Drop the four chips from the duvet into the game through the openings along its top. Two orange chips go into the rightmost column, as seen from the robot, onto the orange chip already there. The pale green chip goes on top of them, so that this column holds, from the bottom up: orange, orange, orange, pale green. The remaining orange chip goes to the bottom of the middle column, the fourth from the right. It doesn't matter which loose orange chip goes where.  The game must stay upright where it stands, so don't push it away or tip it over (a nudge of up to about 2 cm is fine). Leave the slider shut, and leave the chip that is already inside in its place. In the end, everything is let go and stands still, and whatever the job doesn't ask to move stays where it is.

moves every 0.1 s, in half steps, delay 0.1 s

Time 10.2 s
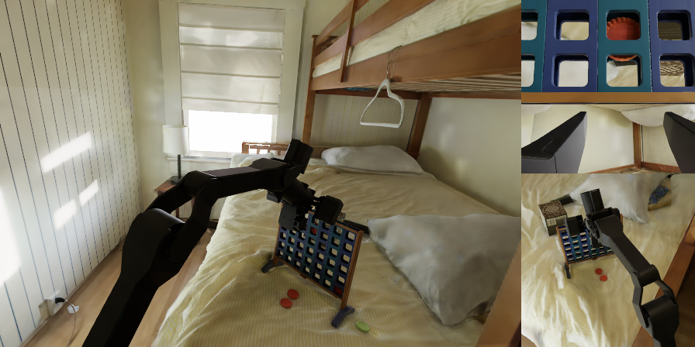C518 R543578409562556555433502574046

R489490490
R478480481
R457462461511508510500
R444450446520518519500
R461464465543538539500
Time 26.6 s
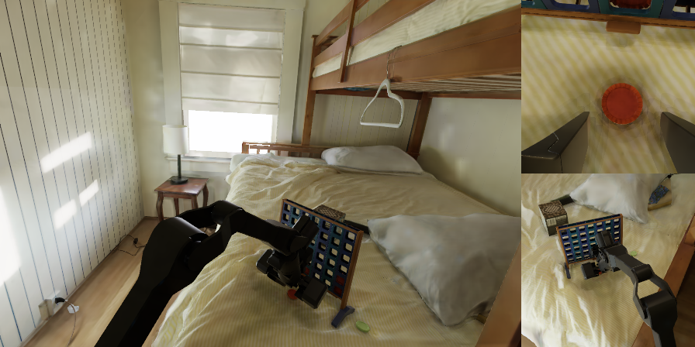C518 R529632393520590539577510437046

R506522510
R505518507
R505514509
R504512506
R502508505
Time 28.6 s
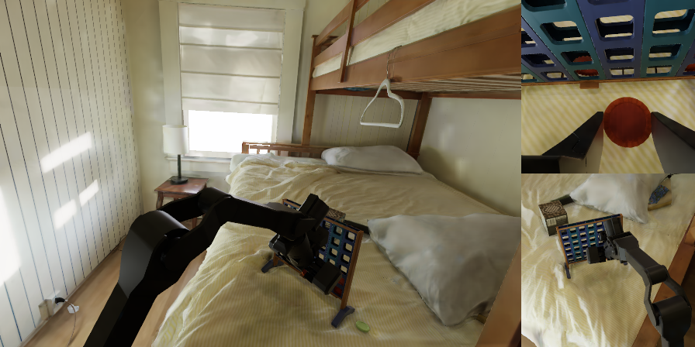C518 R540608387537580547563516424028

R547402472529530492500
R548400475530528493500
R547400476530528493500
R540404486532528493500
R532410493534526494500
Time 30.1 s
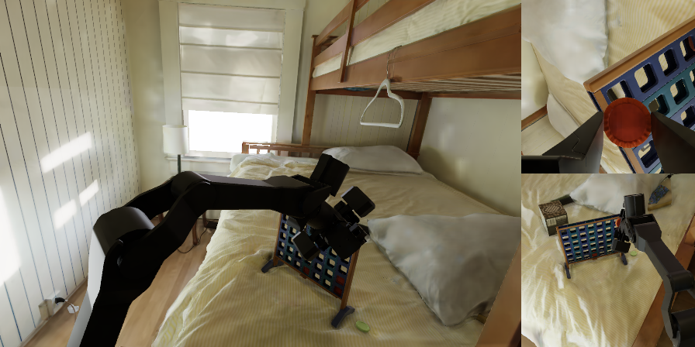C518 R553579382562556555427567514028

R500498500571560564500
R500496500574562563500
R522478519555546547500
R543462539536530531500
R543456539521516517500
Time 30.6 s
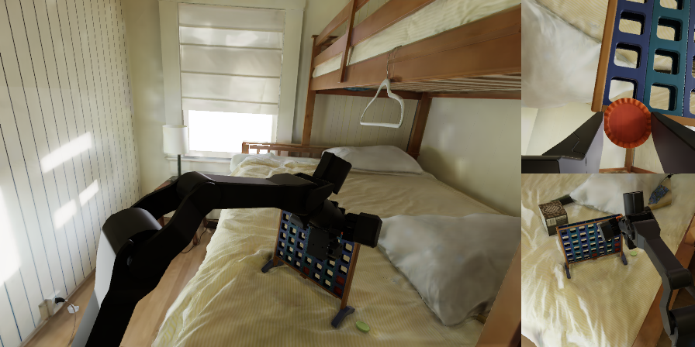C518 R557575386562557554429511570028

R534468530514512511500
R517484515508506506500
R505494504
hold
hold
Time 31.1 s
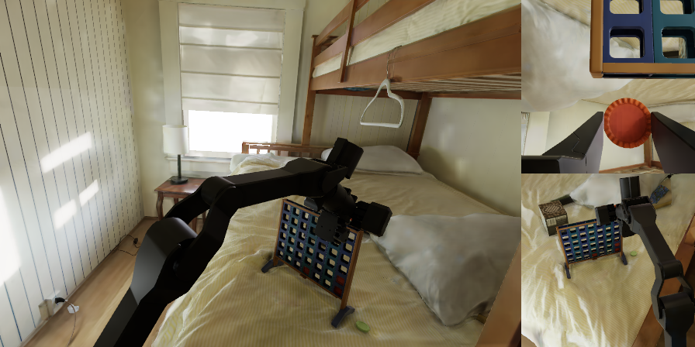C518 R561572390562557554433503575028

R500496500
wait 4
R500504500
R501506498
R500512500
R501512498
R500508500
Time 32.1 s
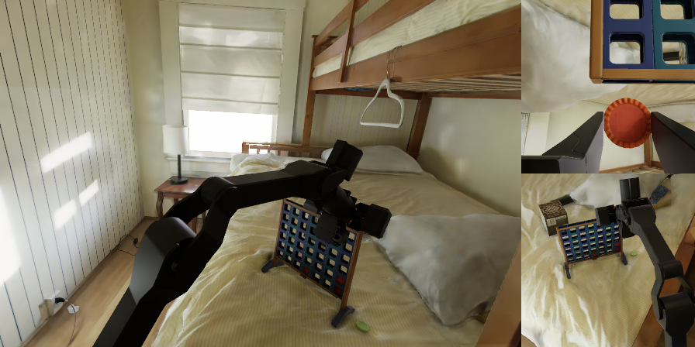C518 R561574390563557554434503575028

R500506500
R498508499
R501510498
R500512500
R500504500
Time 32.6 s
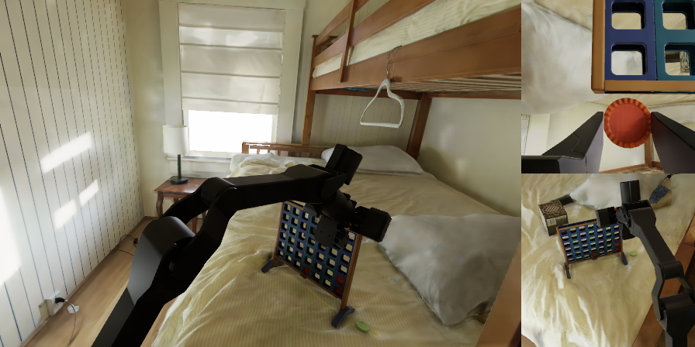C518 R561576390563557554434503575028

R498506499
R500506500
R500510500
R500508500
hold
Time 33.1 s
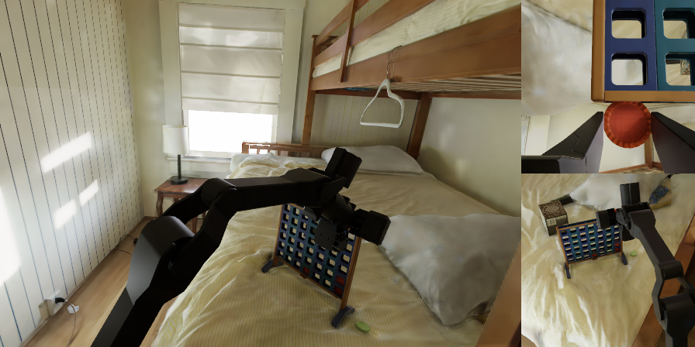C518 R561577390563557554434503575028

hold
hold
hold
R500500500499500502519
R500498500500500500519
R500500500500500500512
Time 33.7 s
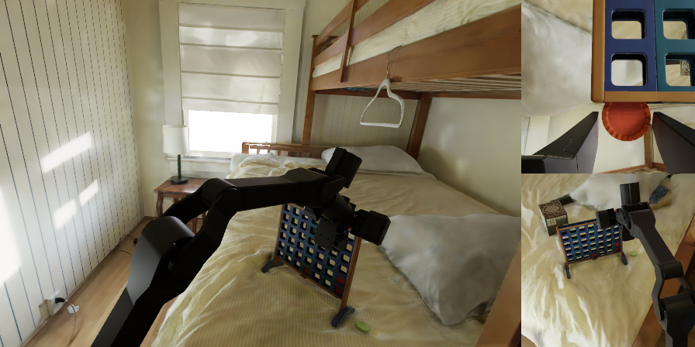C518 R561577390562557554434502575050

hold
R489488490
R478480481
R462462450495496496500
R454444426491490491500
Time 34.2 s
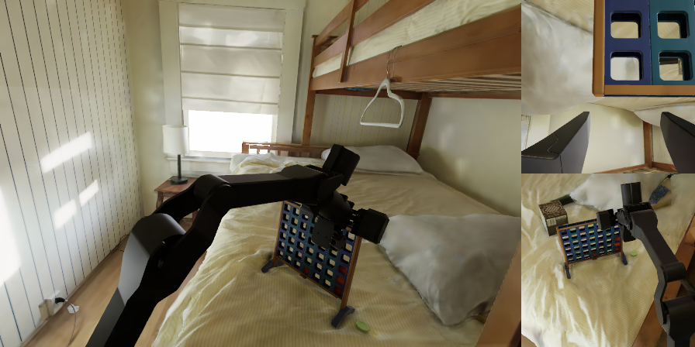C518 R557573385562557554433503574046

R447434416481484484500
R449436417475480479500
R467464453453460459500
R489488486435444442500
R499504502425436434500
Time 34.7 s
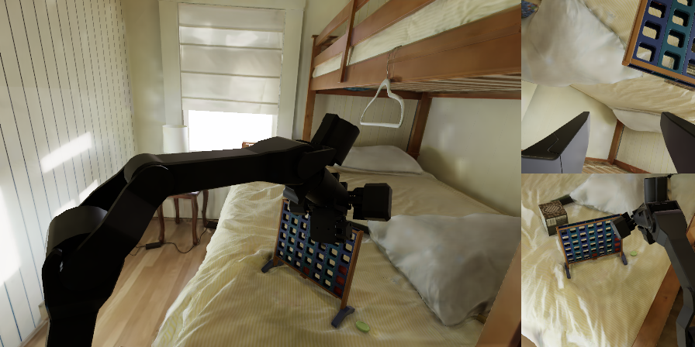C518 R549560370562556555422544544046

R500504500425436434500
R501502498425436434500
R500502500423436434500
R499502502423436434500
R500502500426436433500
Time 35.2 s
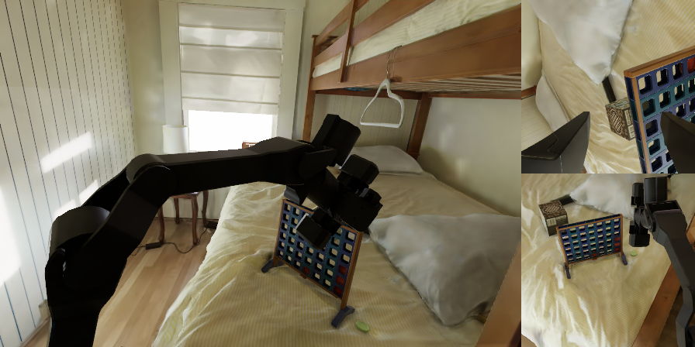C518 R549560370560557556459582461046

R500500500426436433500
R501502498425436434500
R500498500426436433500
R501500498426438433500
R500504500455462460500
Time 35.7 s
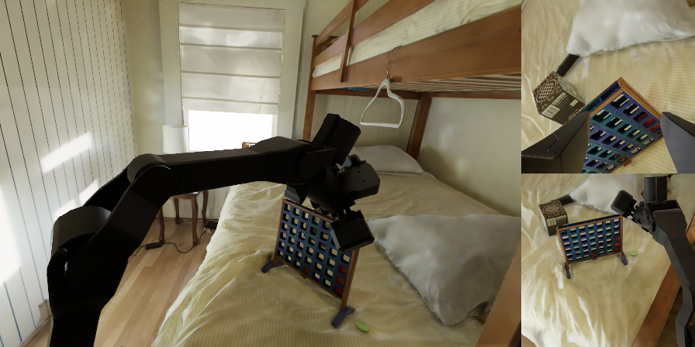C518 R550560370560558556538541417046

R500502500484488488500
hold
hold
hold
hold
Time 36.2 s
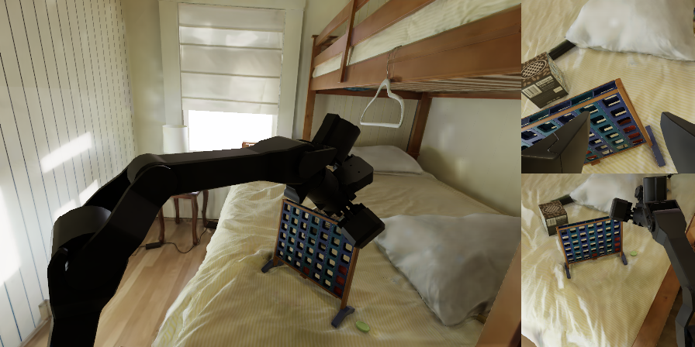C518 R549560370560558556545533417046

R506510501497498501500
R522536506488494501500
R539574510478488500500
R554610513468480502500
R563638508462474504500
R563656504460470505500
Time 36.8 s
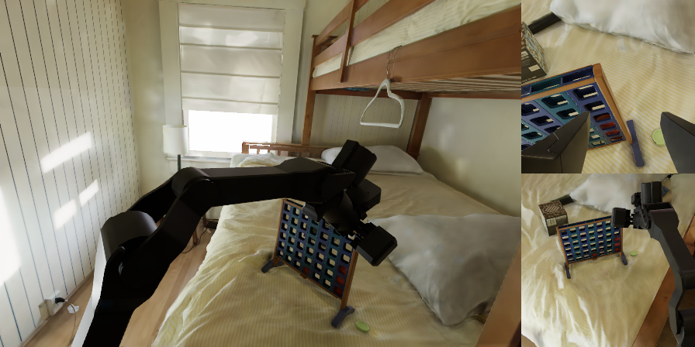C518 R559580372551570550556517419046

R556672499459468507500
R546670492463466507500
R536662486469466509500
R526640484474470507500
R514610485481478506500
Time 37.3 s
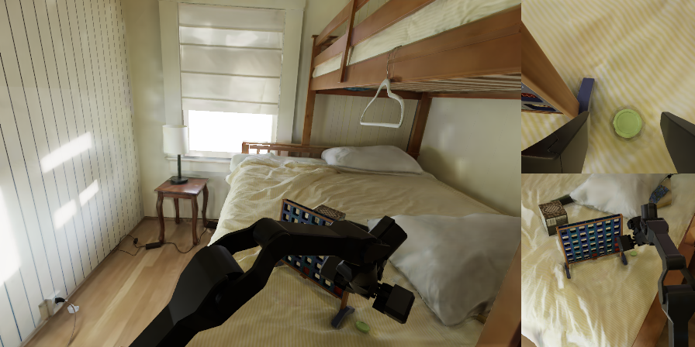C518 R569618370534585540575501434046

R507568490489486504500
R502526496497494501500
hold
hold
hold
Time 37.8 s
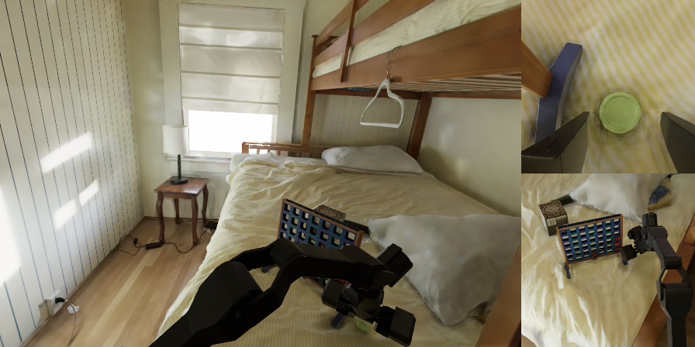C518 R570630368529588538581499441046

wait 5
R501512503497500501500
R500526504
R501522503496500503500
R502518505
R505512507
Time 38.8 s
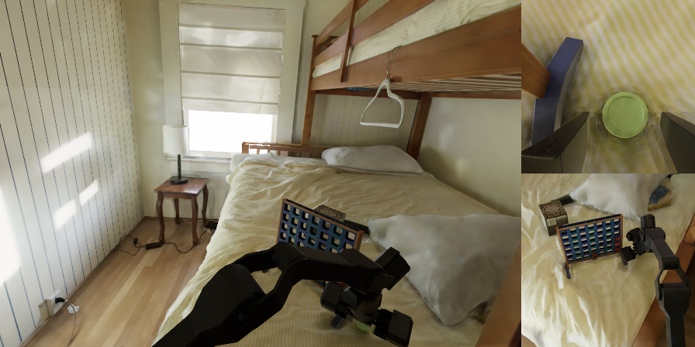C518 R569634369527589536581499441046

R506510505
R504510502
R504502502501500498487
R504502502501500498487
R499502502500500500485
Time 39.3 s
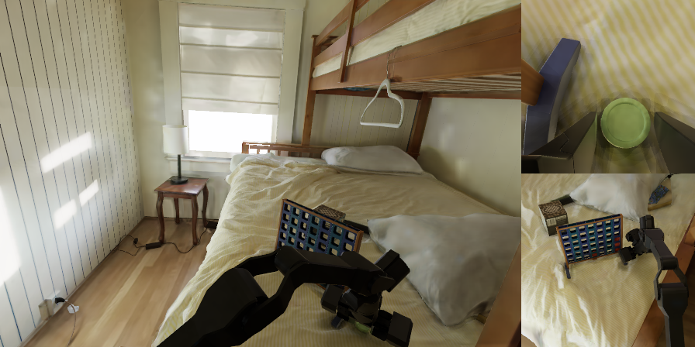C518 R570636369528589536581499441031

R500500500500500500491
R500500500500500500493
R500500500500500500495
R497486496500500500495
R492472494500500500495
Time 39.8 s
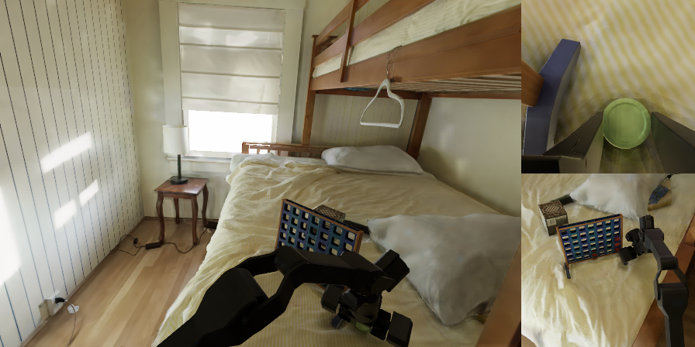C518 R570636369528589536581499441028

R481448497503502499505
R473430500506504496500
R463418508515516496500
R460410514524526496500
R459408516529532496500
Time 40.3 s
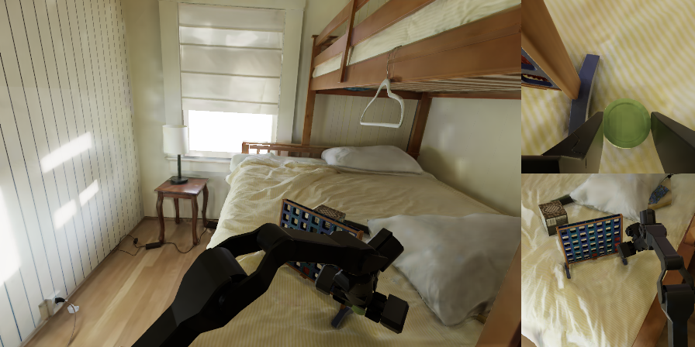C518 R563618370534585541574503433028

R459406520529530496500
R460406523530530497500
R461406525530530499500
R465404525531528500500
R470404525532528498500
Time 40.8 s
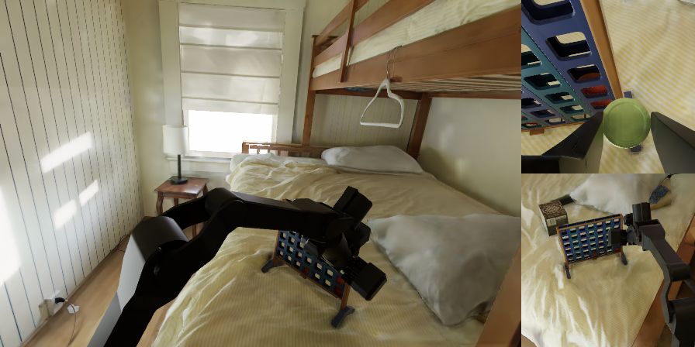C518 R555597376547574549556518419028

R481412522532528498500
R493416519533526501500
R499452511548542526500
R501484503564560551500
R500500500571568564500
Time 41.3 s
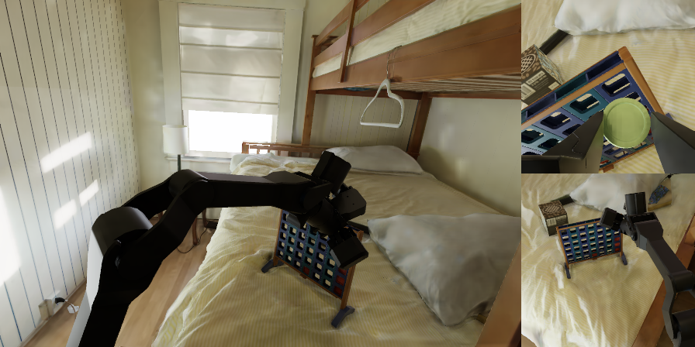C518 R552579381558561554517556419028

R500498500569568563500
R500500500569566563500
R500500500570566561500
R500502500571566564500
R500498500571568564500
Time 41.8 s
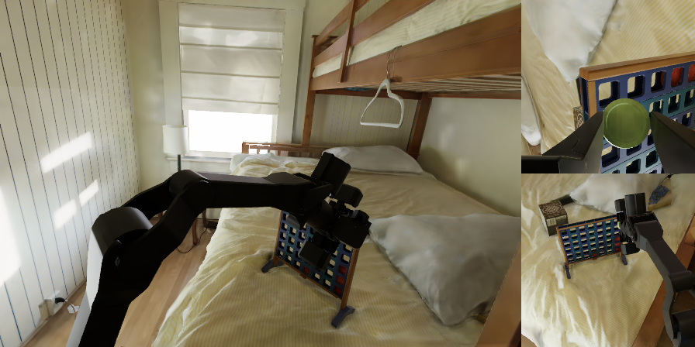C518 R552580380559561554442578476028

R500496500572568562500
R503500499572566562500
R501500498571566564500
R499498502571566564500
R524476523553550546500
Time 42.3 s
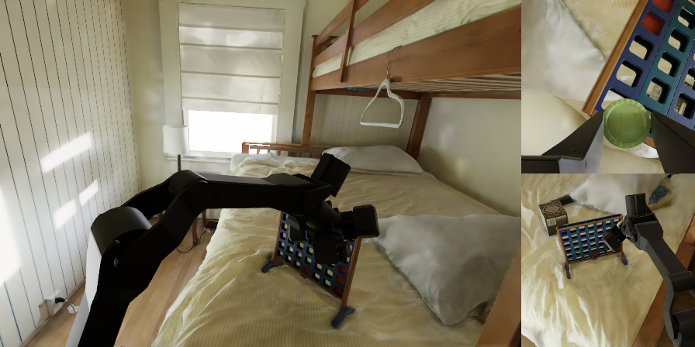C518 R551580380560560553423527557028

R549456546534532530500
R549454546519518516500
R538464536515514514500
R520482519508508506500
R506494505
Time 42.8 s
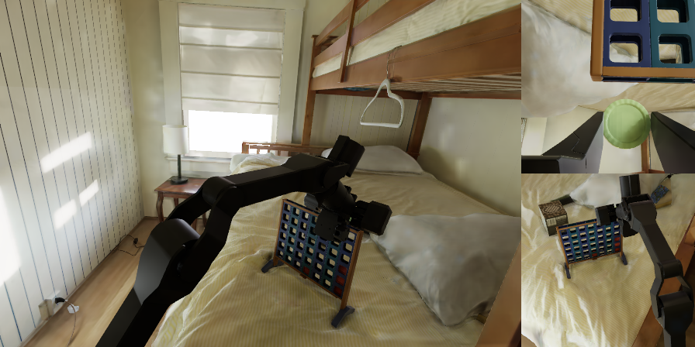C518 R561572390560560552433503574028

hold
hold
hold
R500504500
R500508500
R500512500497500501500
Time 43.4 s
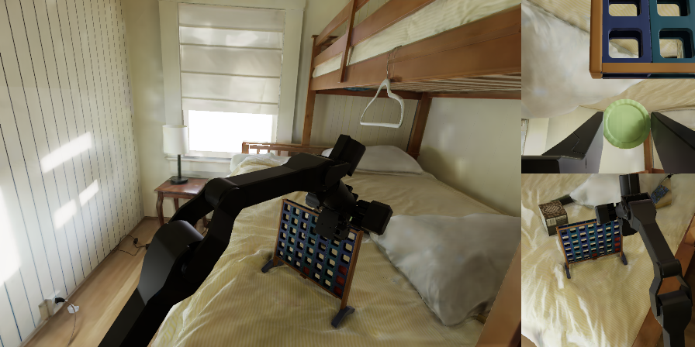C518 R561573390560560552433502575028

R500510500
R499508502
R499510502
R500506500
R500504500
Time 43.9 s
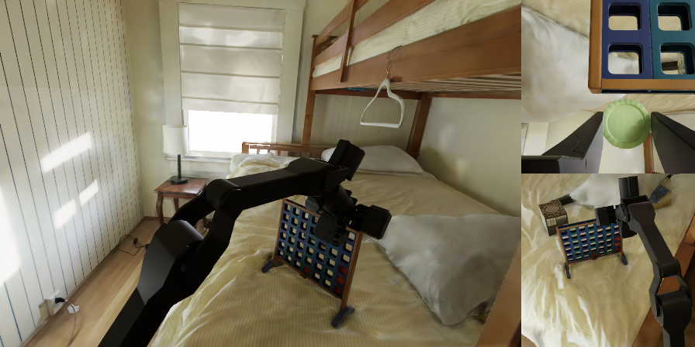C518 R561575390560561552433502574028

R500506500
R500510500
R498506499
R500506500
R500506500
